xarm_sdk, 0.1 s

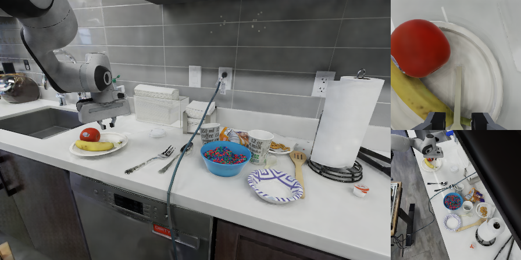R 504 411 91, -1 0 -100, 100 -3 -1, 24. Camera 137 -371 400, 72 58 -38, 64 -77 1
arm.set_servo_cartesian([503.8, 410.6, 90.6, -179.4, 0.1, 88.3])
arm.set_gripper_position(259)

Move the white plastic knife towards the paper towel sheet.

arm.set_servo_cartesian([504.6, 416.8, 55.8, -180.0, -0.4, 86.7])
arm.set_gripper_position(279)
